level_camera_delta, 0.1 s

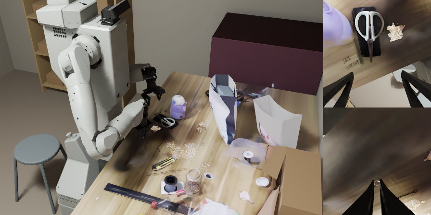R -112 1302 1603, 1 100 1, 82 -1 58, 10. L -50 1207 1834, 12 99 -13, -73 0 -68, 90. Camera 1347, 0 56 83, 100 0 0

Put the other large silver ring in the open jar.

R500499498499501501494 L502498497499500499501
